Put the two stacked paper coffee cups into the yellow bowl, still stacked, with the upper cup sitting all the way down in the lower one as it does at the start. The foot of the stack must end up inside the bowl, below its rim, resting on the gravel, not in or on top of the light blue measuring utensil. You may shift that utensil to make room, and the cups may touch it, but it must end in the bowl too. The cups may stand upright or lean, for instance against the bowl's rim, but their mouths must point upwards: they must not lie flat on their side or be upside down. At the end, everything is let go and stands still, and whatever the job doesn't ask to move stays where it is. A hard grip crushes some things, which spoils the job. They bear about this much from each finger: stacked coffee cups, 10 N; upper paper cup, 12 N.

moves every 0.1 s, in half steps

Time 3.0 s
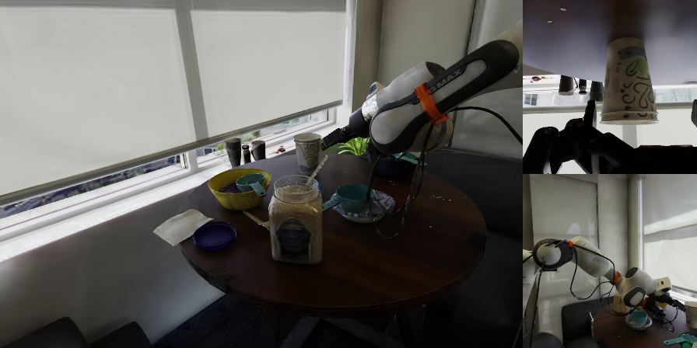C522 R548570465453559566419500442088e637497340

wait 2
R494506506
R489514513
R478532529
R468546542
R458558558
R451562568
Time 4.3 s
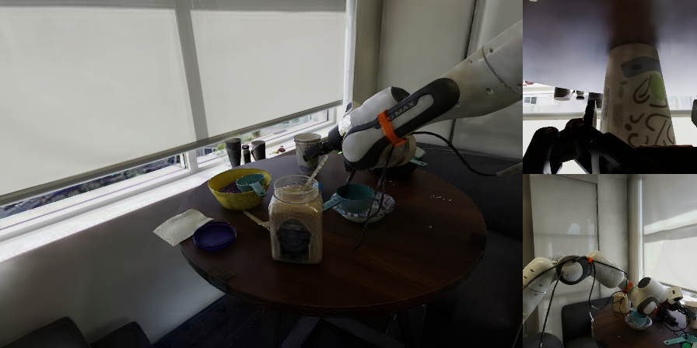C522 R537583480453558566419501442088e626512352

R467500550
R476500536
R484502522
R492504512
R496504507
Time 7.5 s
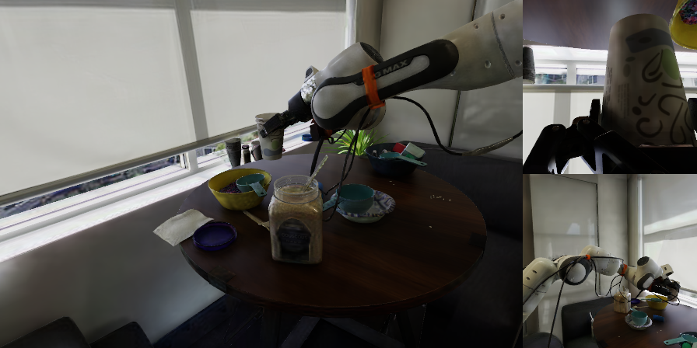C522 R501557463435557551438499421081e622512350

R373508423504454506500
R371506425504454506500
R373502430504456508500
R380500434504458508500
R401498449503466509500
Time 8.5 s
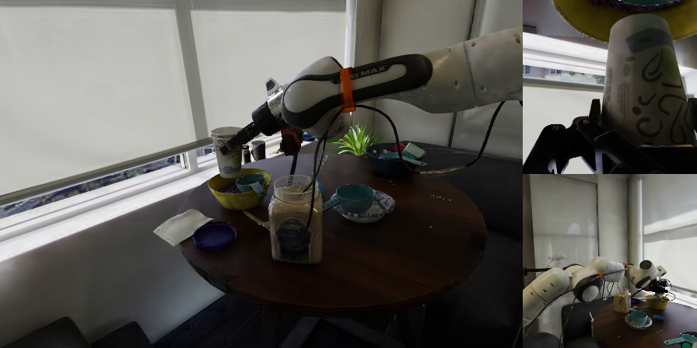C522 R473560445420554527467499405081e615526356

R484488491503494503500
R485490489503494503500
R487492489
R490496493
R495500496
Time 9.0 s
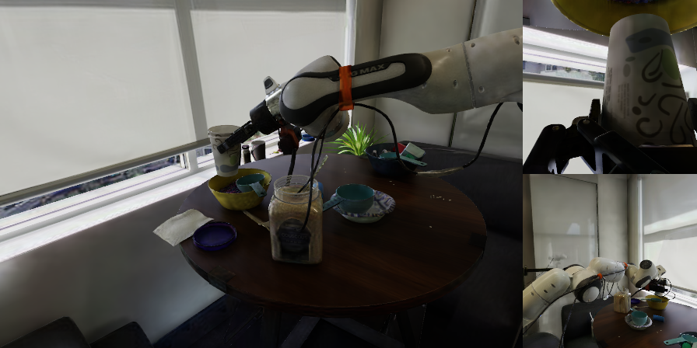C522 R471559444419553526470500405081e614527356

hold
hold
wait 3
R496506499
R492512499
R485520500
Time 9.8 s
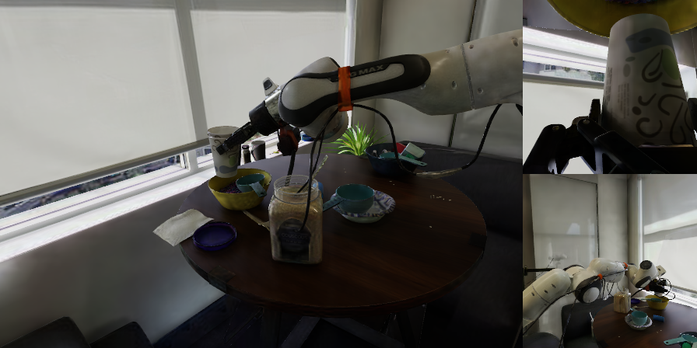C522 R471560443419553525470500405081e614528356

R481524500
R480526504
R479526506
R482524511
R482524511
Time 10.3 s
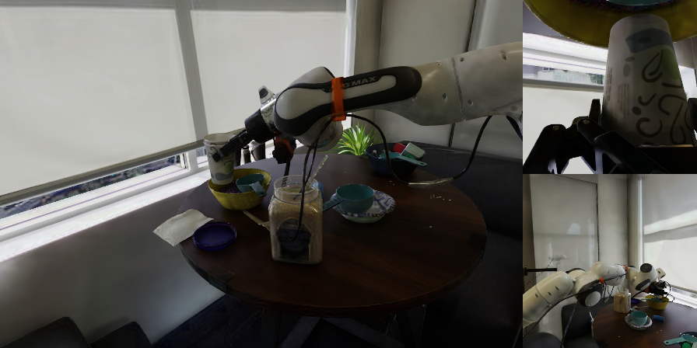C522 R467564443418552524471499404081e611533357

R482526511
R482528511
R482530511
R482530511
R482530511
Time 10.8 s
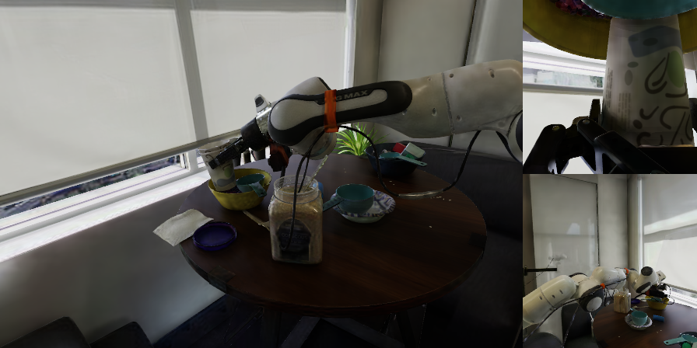C522 R464569444418552524471498404081e608538357

R484528512
R488518511
R493510510
R497504510
R499502508
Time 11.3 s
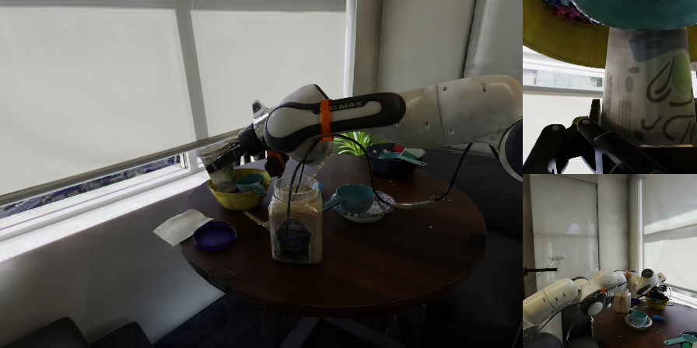C522 R462572444418552524471499404081e605544356

R500502506
R501502504
hold
hold
hold
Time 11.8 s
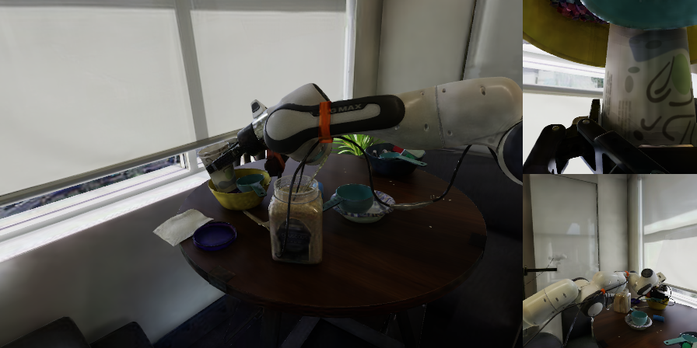C522 R462572445419553525471501404081e605545356

hold
hold
hold
R502500501498500499507
R502500501498500499507
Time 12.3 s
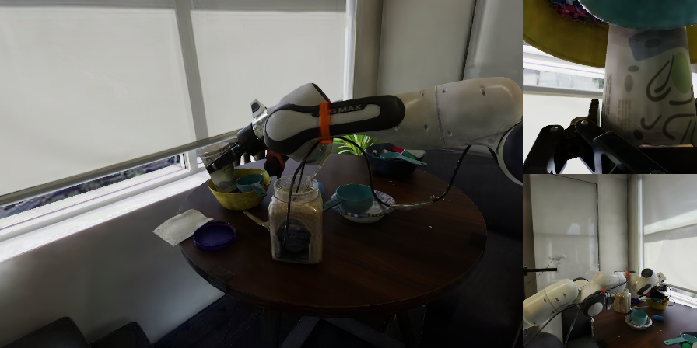C522 R462572445419553526470500405083e605545356

R502500501500500500505
hold
R514494496
R528488492
R549476484
R567464475
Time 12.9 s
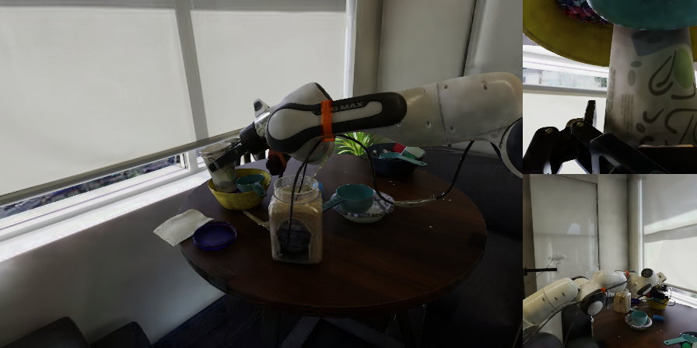C522 R464571446419552527468500405088e607541357

R581454463
R591450454
R597446447501496496500
R603448443502496494500
R594458444502496494500
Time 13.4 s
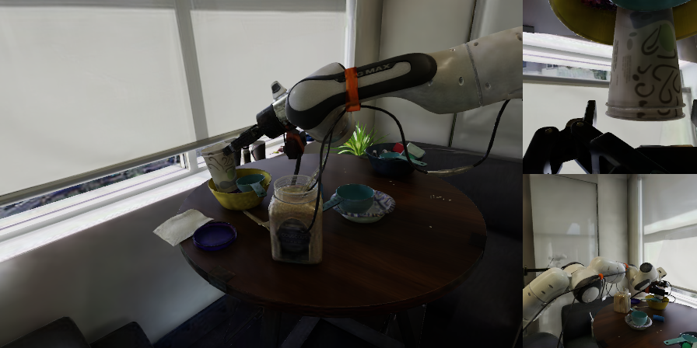C522 R476560444418551526469498405088e619524358

R582468447502496492500
R561486455504496493500
R541498463504498495500
R527508469
R519508473
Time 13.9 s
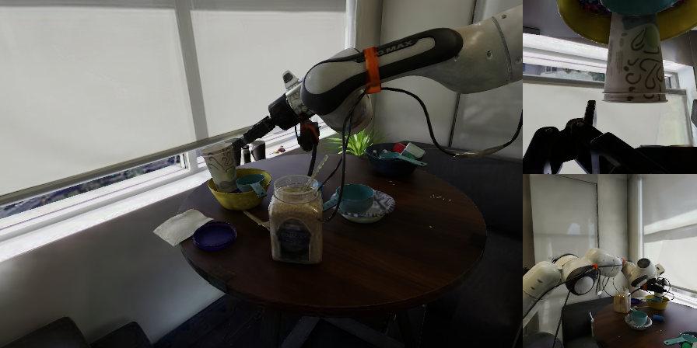C522 R483556441419553525469498405088e626515356

R516506478
R517502480
R514504482
R512510483
R507516485
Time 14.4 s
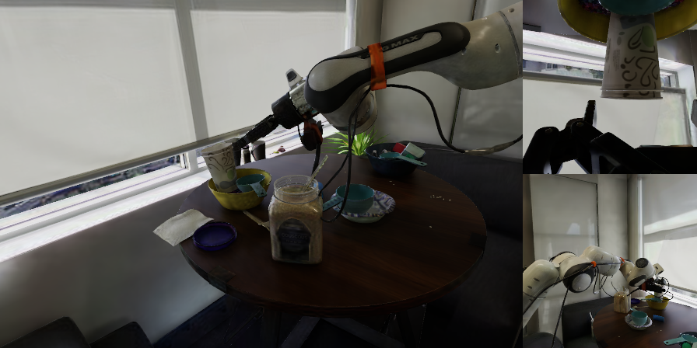C522 R485555439419552526469500405088e628512354

R503516490
R499512496
R497504501
R497498503
R496496505
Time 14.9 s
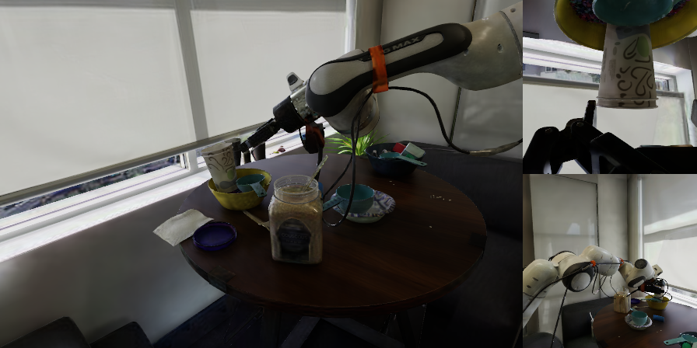C522 R486557438419553526470500405088e628512354

R495496503
R495496503
R495496503
R495496503
R495496503
R495498503
R495500503
R496502501
R496502501
R496504501
R496504501
R496504501
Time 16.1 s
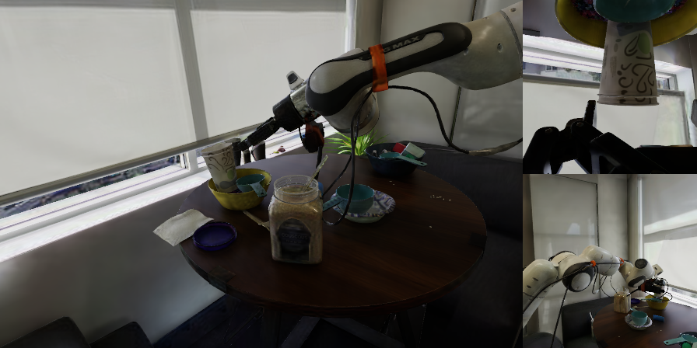C522 R485557438419553526470500405088e628512354

R497502501
hold
hold
hold
hold
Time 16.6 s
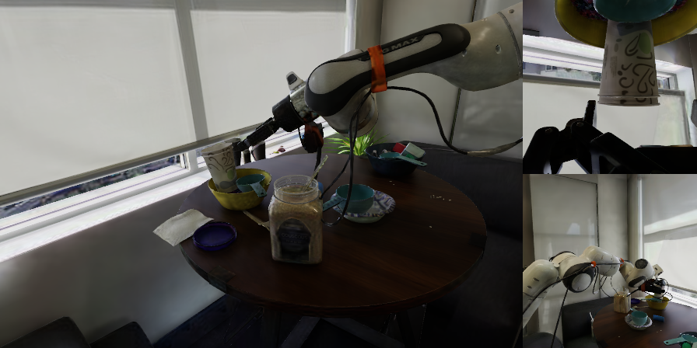C522 R485557438419552526470500405088e628512354

hold
hold
hold
hold
hold
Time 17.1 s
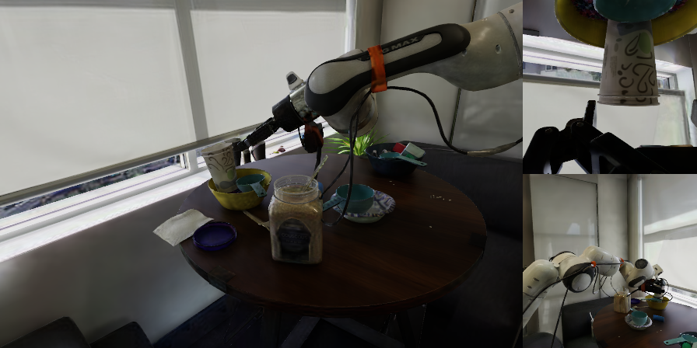C522 R485557438419552526470500405088e628512354

done
